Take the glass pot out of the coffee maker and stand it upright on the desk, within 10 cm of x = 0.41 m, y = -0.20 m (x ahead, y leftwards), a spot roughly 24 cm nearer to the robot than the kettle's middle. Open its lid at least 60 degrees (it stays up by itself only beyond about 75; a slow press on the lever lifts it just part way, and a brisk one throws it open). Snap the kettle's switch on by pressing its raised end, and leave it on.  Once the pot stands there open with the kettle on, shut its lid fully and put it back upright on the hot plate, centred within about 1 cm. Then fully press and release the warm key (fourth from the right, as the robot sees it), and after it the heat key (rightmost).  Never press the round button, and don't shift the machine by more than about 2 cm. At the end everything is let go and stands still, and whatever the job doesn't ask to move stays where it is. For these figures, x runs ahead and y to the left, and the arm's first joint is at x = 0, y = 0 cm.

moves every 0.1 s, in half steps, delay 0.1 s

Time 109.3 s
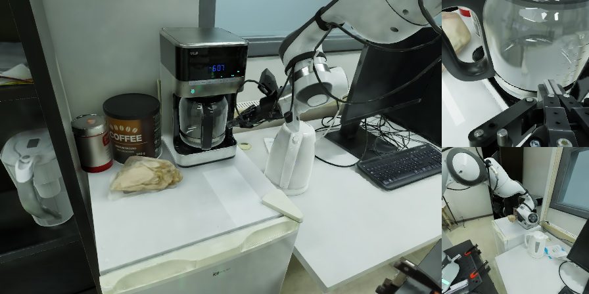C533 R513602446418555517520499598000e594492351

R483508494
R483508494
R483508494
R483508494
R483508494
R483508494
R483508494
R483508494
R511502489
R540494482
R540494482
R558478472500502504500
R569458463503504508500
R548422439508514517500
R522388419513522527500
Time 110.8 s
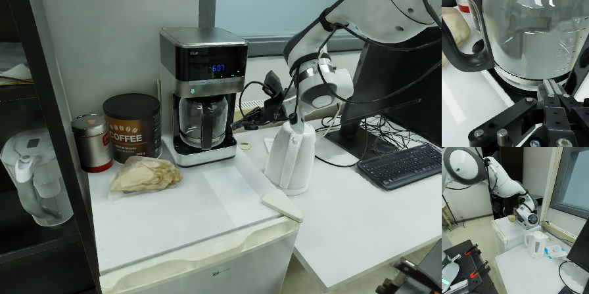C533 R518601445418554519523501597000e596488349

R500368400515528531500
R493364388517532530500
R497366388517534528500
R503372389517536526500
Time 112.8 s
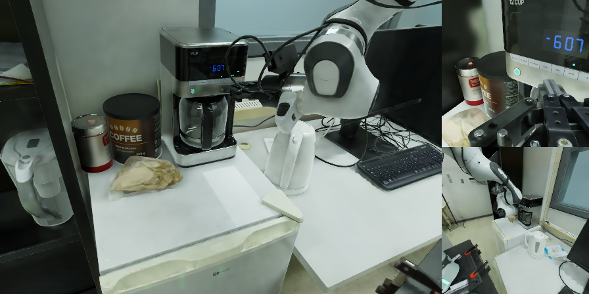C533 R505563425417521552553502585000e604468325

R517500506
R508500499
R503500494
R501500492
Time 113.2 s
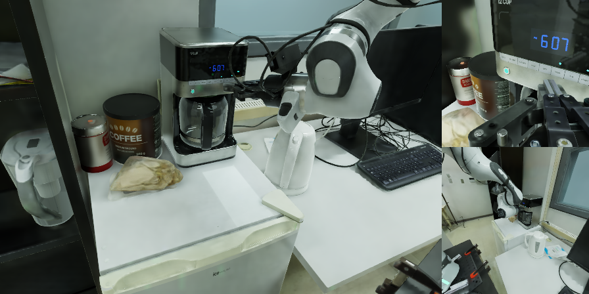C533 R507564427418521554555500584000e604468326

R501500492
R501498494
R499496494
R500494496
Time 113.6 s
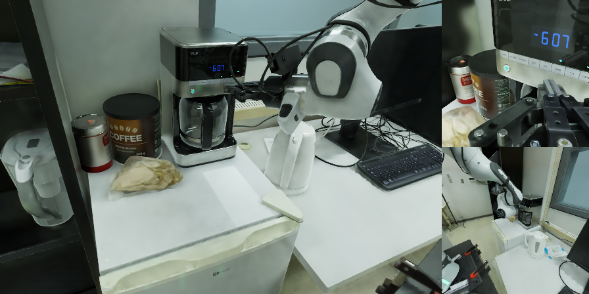C533 R507564426418521554555500584000e604468325

R500494496
R500494496
R500496496
R500498496
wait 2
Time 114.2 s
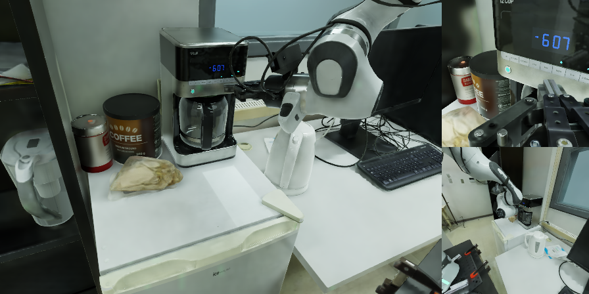C533 R507563426418521554555500584000e604468325

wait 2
R495500511
R490498517
R488498523
R486500525
R485504528
R485508530
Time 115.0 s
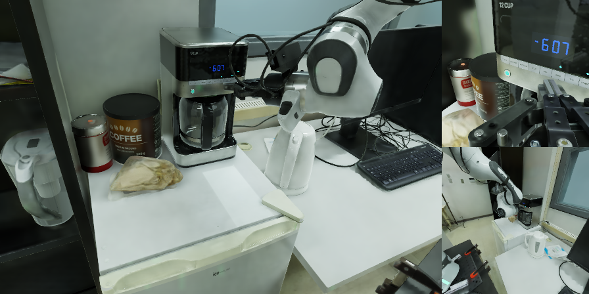C533 R507562427418520554555500584000e604468325

R485512528
R485514530
R483514530
R485514528
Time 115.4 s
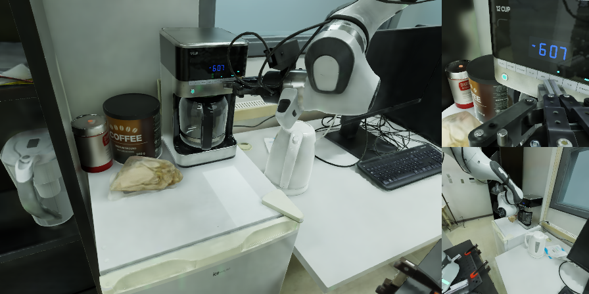C533 R506561429418520554555499583000e604468326

R488514523
R490514521
R490514519
R490514517
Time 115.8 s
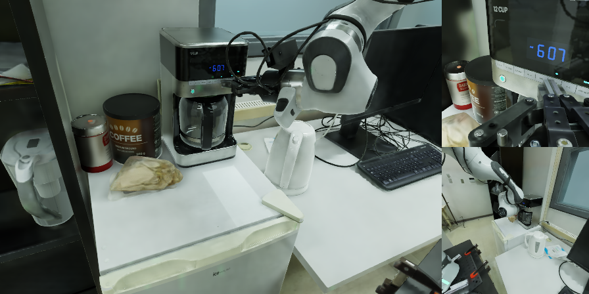C533 R506561429418520554555499583000e603469327

R492514517
R491514515
R495510511
R497506506
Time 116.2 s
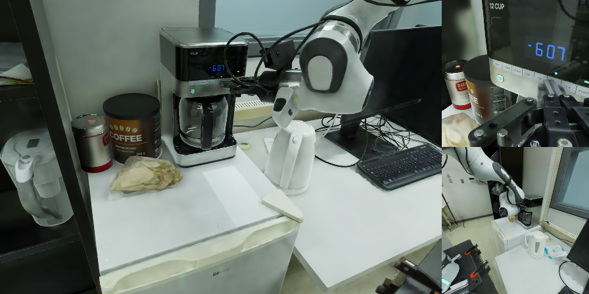C533 R505563431418520554555500583000e603470328

R500502504
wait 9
R512500483
R522500462
R545500463
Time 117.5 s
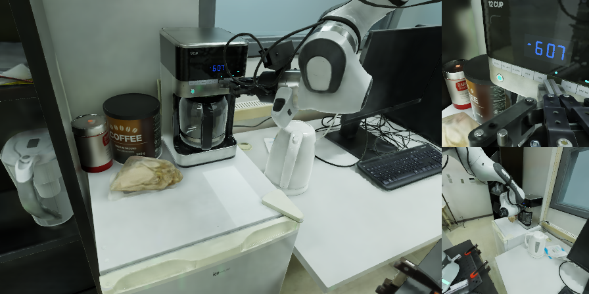C533 R505564431418521553555501584000e603470328

R565494469
R579482486
R580472500
R568468501505498506500
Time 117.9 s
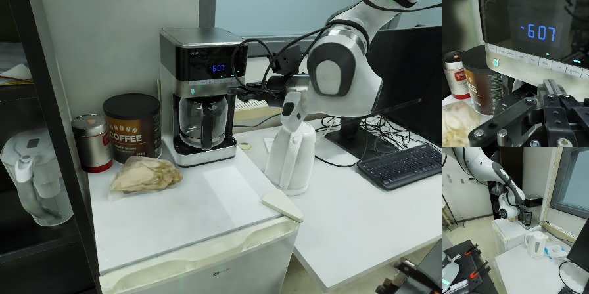C533 R513566431419524554556500583000e604469327

R544470502505498506500
R524474502503498506500
R506478501503496506500
R496480502503496506500
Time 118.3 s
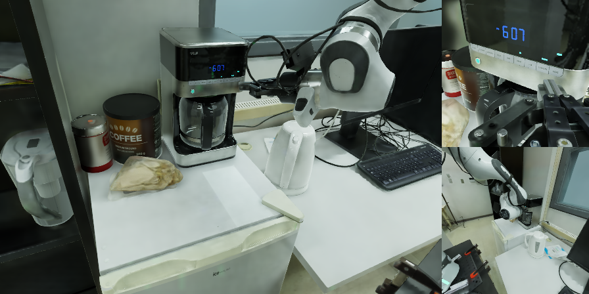C533 R518564434420524554556500583000e606468327

R495480507503496506500
R493488509503498506500
R493496511
R493502513
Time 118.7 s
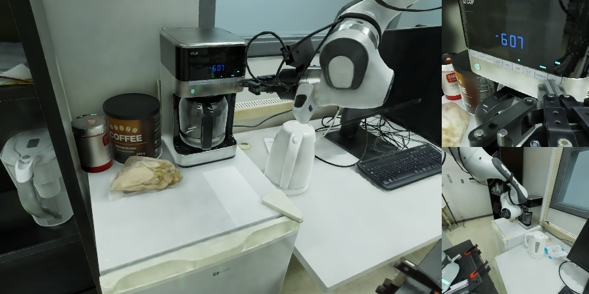C533 R517563435419523554555500583000e606468327

R493502511
R497500508
R498496504
R500496502
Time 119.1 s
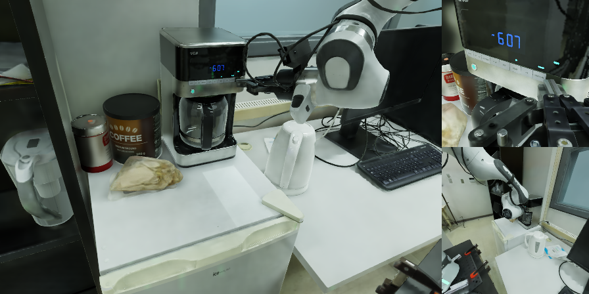C533 R516564437419523554555500583000e606469328

R500496502
R500496502
R500496502
R500496502
R500496502
R500496502
R500496502
R500496502
R500496502
R500496502
R510496479
R520496456
R533484432502498504525
R543470411502500504525
R546458413504500504522
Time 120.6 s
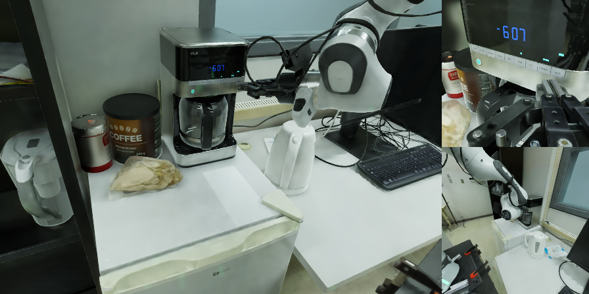C533 R517565432418523553554501584013e607468326

R549444407504502504540
R549442405504502504535
R547444405504502504531
R536454420504502504525
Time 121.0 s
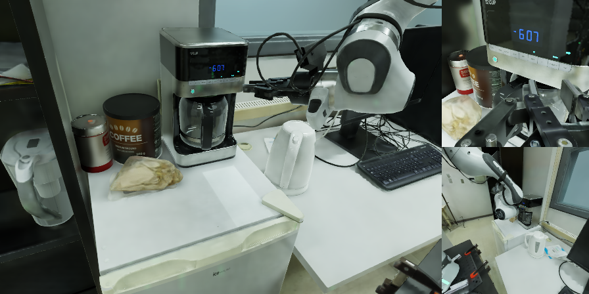C533 R523560423418523553554501584041e611463318

R533460426504502504540
R528466435502502504538
R526470439502502504529
R522472443502502504520
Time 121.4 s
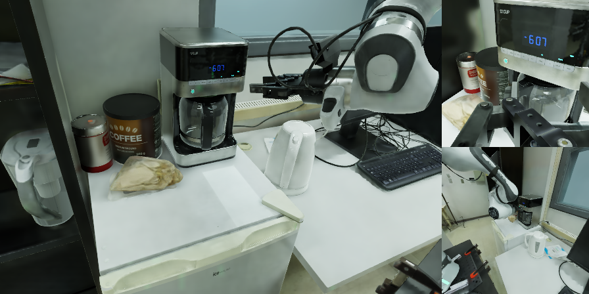C533 R526556417418522553554500584072e615461311

R521474448502502504512
R517476452
R518478454
R516478456
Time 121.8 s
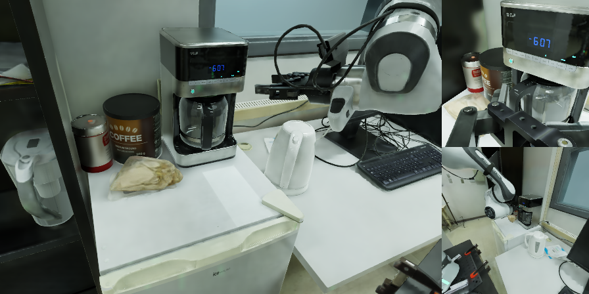C533 R527554413418522553554500584088e617459306

R516480458
R514480460
R513484467
R509486471
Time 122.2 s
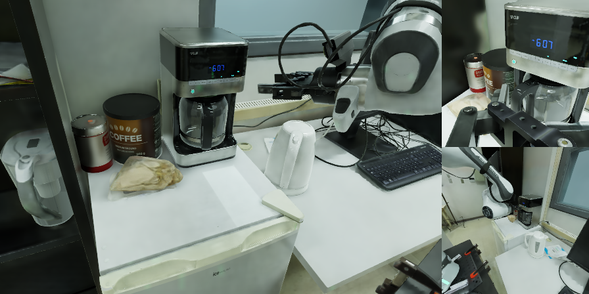C533 R529553411418522552554499584088e619459304

R507488473
R508490475
R508492475
R508492479
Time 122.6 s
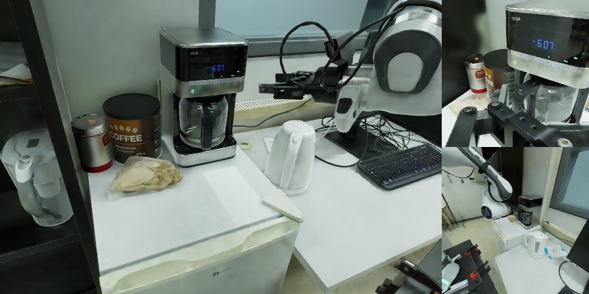C533 R529553409418521553554500584088e620459302

R507492485
R503494494
hold
hold
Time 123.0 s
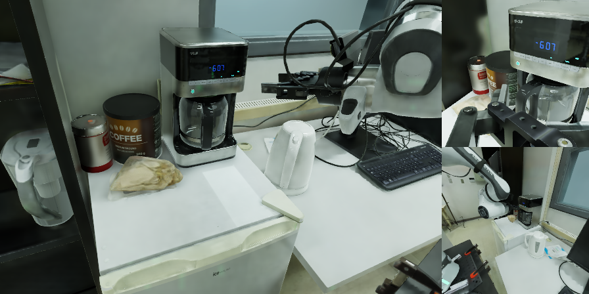C533 R530551407418520553555501584088e621458299

R498504504
R498506504
R498506504
R498506504
R498506504
R498506504
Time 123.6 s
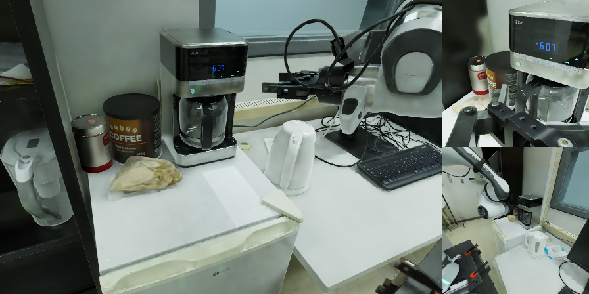C533 R530551407418520553555500584088e621458299

R498504504
R498504504
R498502504
R498500504
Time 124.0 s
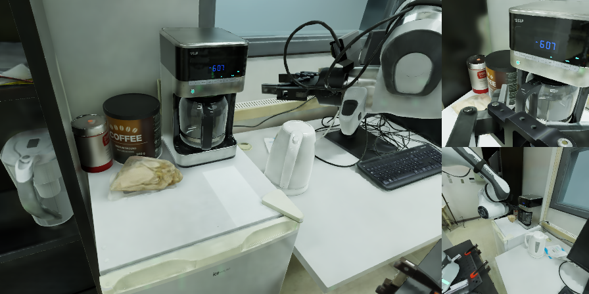C533 R530552407418521553555500584088e621458299

R498498504
R498496504
R498498504
hold
hold
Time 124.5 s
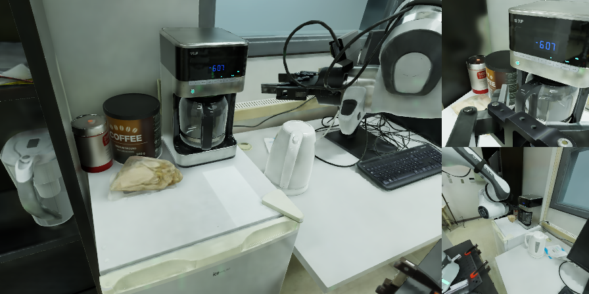C533 R530551407418520553555500584088e621458300

hold
hold
hold
hold
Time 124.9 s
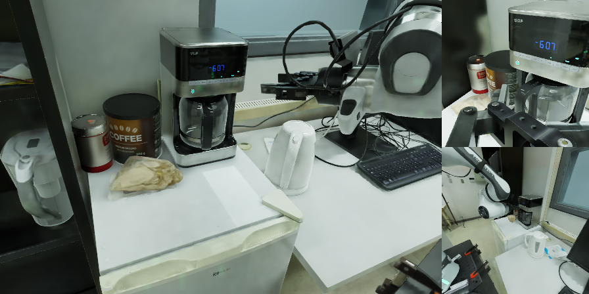C533 R530552407418520553555500584088e621458300

hold
hold
hold
hold
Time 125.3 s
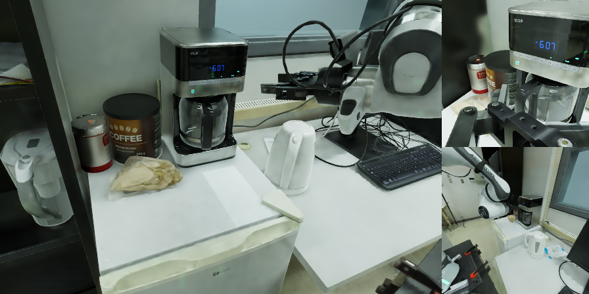C533 R530552407418520553555500584088e621458300

hold
hold
hold
hold
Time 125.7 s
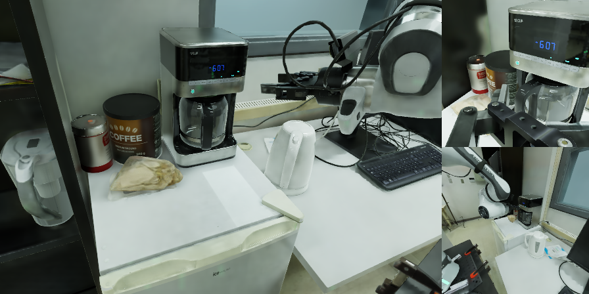C533 R530552407418520553555500584088e621458300

done
